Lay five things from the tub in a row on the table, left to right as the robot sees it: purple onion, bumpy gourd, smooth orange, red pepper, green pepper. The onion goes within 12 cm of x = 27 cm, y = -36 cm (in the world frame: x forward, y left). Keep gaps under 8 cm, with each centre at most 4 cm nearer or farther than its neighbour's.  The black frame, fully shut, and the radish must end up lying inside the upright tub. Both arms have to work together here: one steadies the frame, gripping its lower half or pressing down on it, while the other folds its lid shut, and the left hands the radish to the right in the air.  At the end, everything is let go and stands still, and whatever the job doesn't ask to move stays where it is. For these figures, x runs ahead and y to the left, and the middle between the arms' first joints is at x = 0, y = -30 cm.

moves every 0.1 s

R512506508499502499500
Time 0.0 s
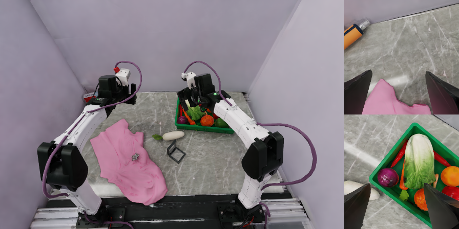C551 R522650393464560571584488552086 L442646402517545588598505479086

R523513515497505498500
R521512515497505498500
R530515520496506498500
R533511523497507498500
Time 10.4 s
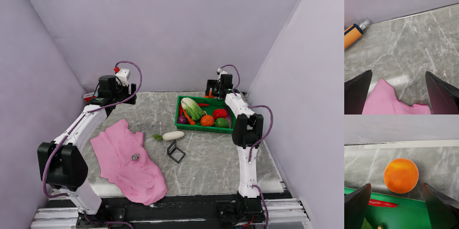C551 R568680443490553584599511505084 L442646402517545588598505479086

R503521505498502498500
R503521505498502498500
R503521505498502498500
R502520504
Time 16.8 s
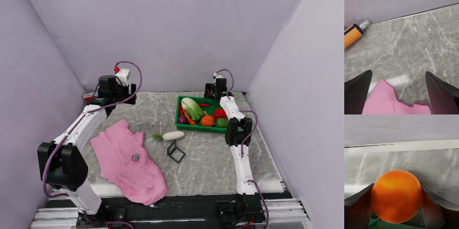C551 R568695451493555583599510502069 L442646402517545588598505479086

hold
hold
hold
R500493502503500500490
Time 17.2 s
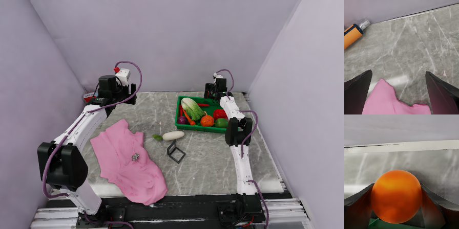C551 R568695451493555583599510502069 L442646402517545588598505479086

R500486504505501500490
R500478504507501500490
R500471505509501500490
R500461505510501501490
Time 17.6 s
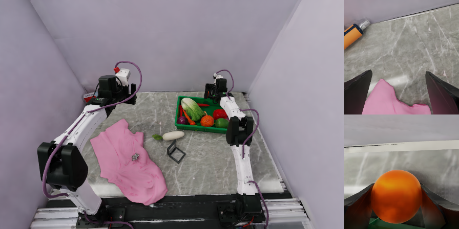C551 R568695450493554584600509503069 L442646402517545588598505479086

R500452506512501501490
R501442505512502501490
R501433503512502501490
R500425495512501501490
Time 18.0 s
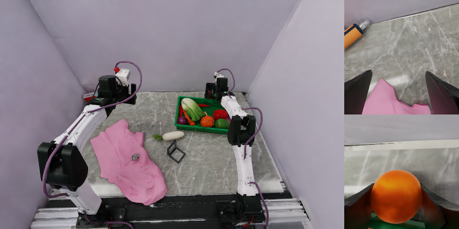C551 R568690448493553584600509503068 L442646402517545588598505479086

R501424485510500501490
R500437477507498501490
R499449478506498501490
R498463482505497501490
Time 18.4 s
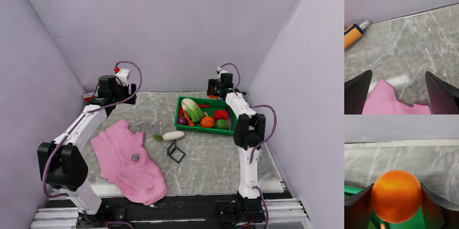C551 R568676439492553584600508505068 L442646402517545588598505479086

R497473487505497501490
R498476492505498501490
R499474495506499501490
R499469499507499502490
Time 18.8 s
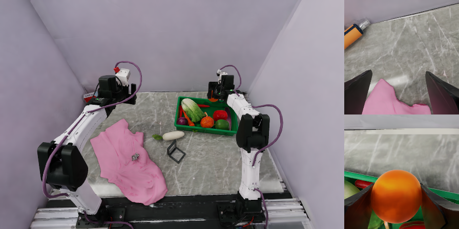C551 R567677433490557582599507507068 L442646402517545588598505479086

R499467499508499502490
R499467500508499502490
R500470499507499502490
R500471500507499502490
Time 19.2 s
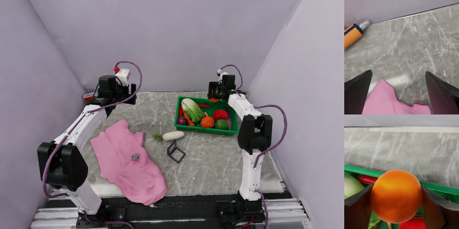C551 R567675430488557582599507509068 L442646402517545588598505479086

R501474502507500502490
R502475504507501502490
R502476506507501502490
R502476507507501502490
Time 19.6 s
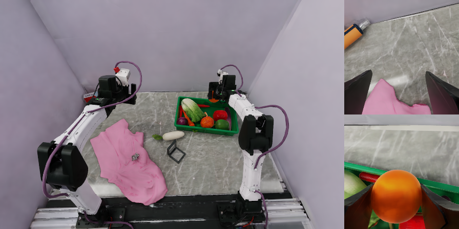C551 R567674429488557581599507510068 L442646402517545588598505479086

R502476507507501502490
R502476507507501502490
R502477507507501502490
R502479507507501502490
R502484507506501501490
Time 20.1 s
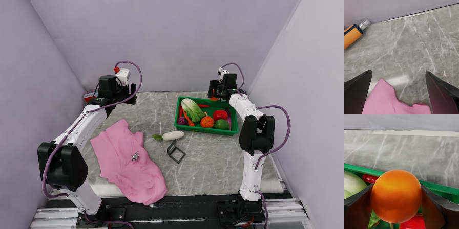C551 R567670430487553584599507510068 L442646402517545588598505479086

R502490506504501501490
R501496504
R500499502
hold
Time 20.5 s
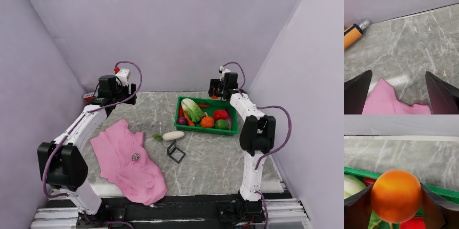C551 R567668431487551585599508510068 L442646402517545588598505479086

hold
hold
hold
R500502501
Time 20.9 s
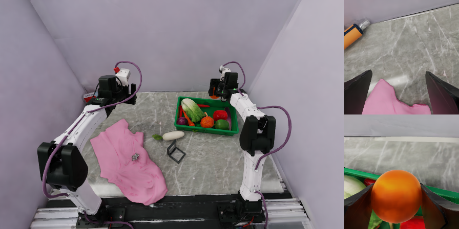C551 R567668431487551585599508510068 L442646402517545588598505479086

R500503501
R500504500
R500505500
R500505500
R500505500
R499506485498496500490
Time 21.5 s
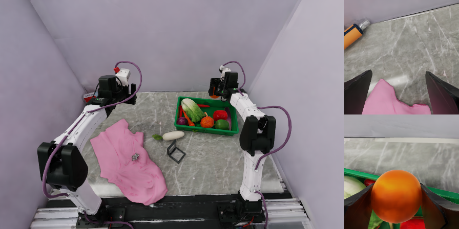C551 R567667431487550586599508510068 L442646402517545588598505479086

R497506470498491500490
R495507455498487500490
R494499449500484499490
R493488453503483499490
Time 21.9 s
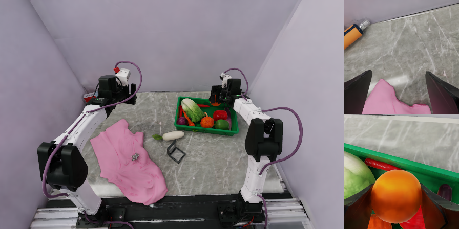C551 R567672419479555581598510518068 L442646402517545588598505479086

R491486455505481499490
R490493453503481499490
R490501450501481499490
R490505449500480499490
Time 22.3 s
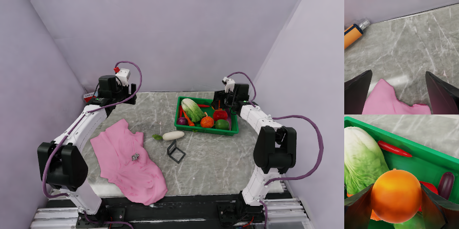C551 R566668405467552578594510533068 L442646402517545588598505479086

R489505448500480499490
R489505448500480499490
R489506447500480499490
R488508445499480499490
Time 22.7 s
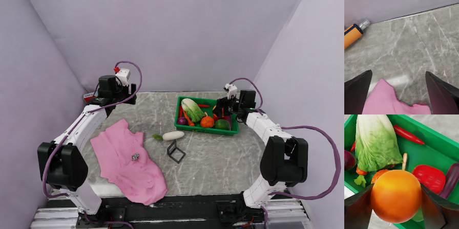C551 R565667392455551574588508547068 L442646402517545588598505479086

R488512443497480500490
R488515441495479500490
R488516440495479500490
R488517438494479500490
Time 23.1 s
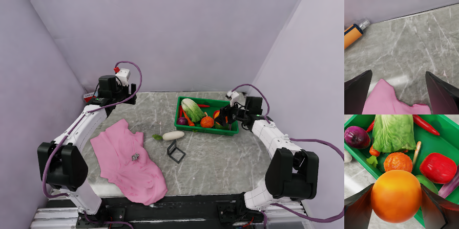C551 R564666379445550567579506560068 L442646402517545588598505479086

R486519436494479501490
R486518436494479501490
R486519435493479501490
R486520435493479502490
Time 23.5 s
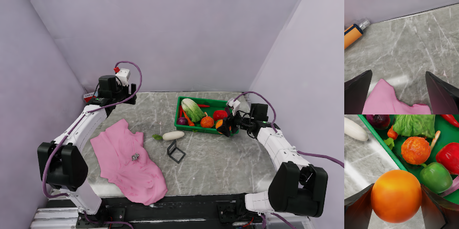C551 R564667366438551559571505571068 L442646402517545588598505479086

R485521434492479502490
R485522433492479503490
R485531437492481503490
R485540441492482504490
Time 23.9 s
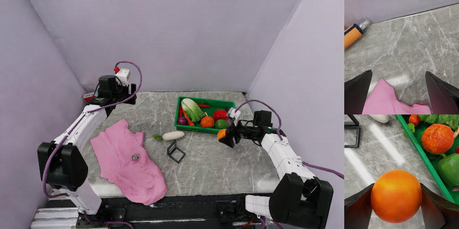C551 R563670351430554547558503582068 L442646402517545588598505479086

R485541450492485505490
R487545463493488505490
R488547474494492505490
R489544481494494505490
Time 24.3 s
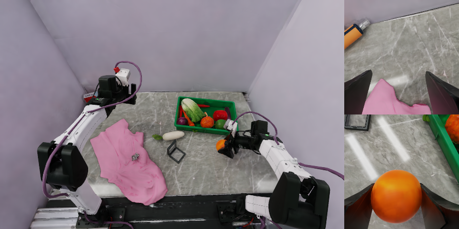C551 R562681343427555539551506586068 L442646402517545588598505479086

R491544485495496505490
R492542489496496505490
R492540489497497505490
R492539489496497505490
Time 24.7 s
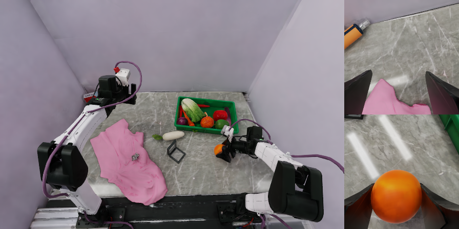C551 R561691342426556538550507587068 L442646402517545588598505479086

R492527488497497505490
R492517489497497505490
R491511487496497505490
R491510485495498506490
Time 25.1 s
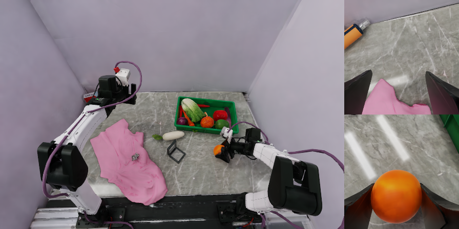C551 R562695344427555540550504587068 L442646402517545588598505479086

R490510483494498506517
R490510482493498506517
R491509483493498505514
R494506488494498504500
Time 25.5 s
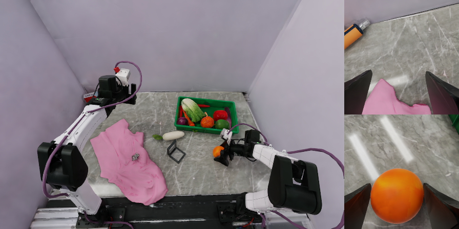C551 R560697341424554537548508587084 L442646402517545588598505479086

R496490492496499503500
R499475497497499501500
R501454501
R504435508503500499500
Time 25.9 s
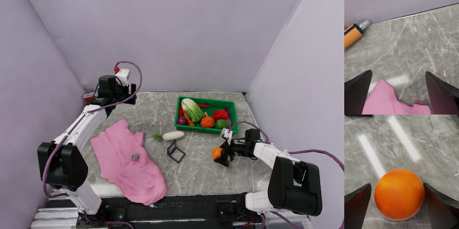C551 R559694339422554533547515587084 L442646402517545588598505479086

R507441520505497493500
R509456527503494488500
R508477524500494487500
R511493527499493482500
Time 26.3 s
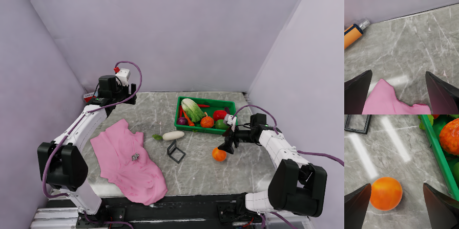C551 R562677349424556534544505590084 L442646402517545588598505479086

R512501529500492478500
R513500528501493480500
R515499534503493478500
R517498536504492476500
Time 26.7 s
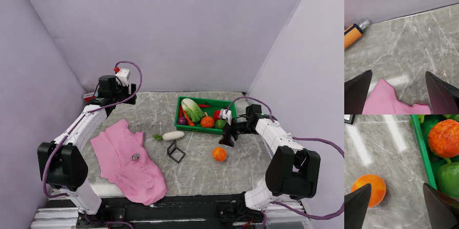C551 R564677356430565529538500592084 L442646402517545588598505479086

R515498532504493478500
R516497535504492477500
R518498535504492476500
R516496532504493479500
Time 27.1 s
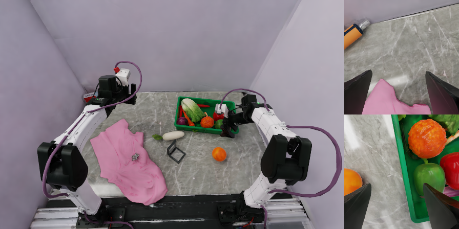C551 R567677369440576526528489595084 L442646402517545588598505479086

R516497535504492477500
R517496535504492476500
R516495532504493478500
R517495535504492477500
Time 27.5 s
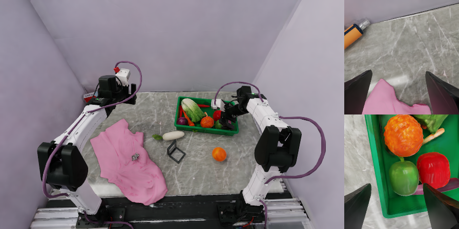C551 R570677380451583525518482597084 L442646402517545588598505479086

R518495535504492476500
R516493532504493478500
R515494531504493478500
R515494525502494479500
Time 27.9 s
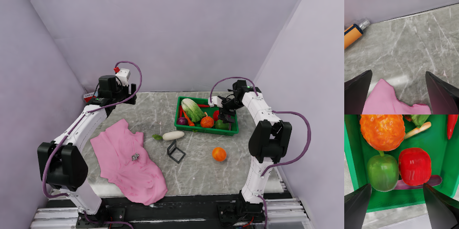C551 R573677390462589525508476597084 L442646402517545588598505479086

R515492527503494480500
R513493523503495482500
R511494516502496484500
R510493513502496486500
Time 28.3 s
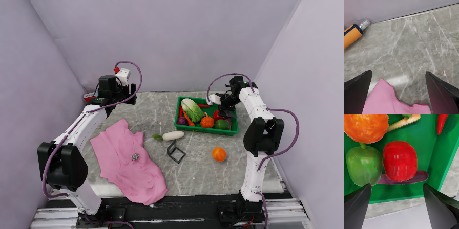C551 R576677397471592525500474597084 L442646402517545588598505479086

R508492513502497487500
R508492513502497488500
R506492512502498488500
R506492511502498489500
